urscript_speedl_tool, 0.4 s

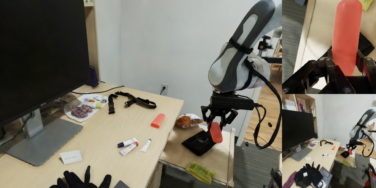R 324 471 639, 1 100 -3, -99 1 14, 40. Camera 536, 2 46 89, 100 -5 0

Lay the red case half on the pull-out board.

speedl(in_tool([0.008, -0.050, 0.093, 0.01, -0.01, 0.14]), a=5)
rq_move(254)
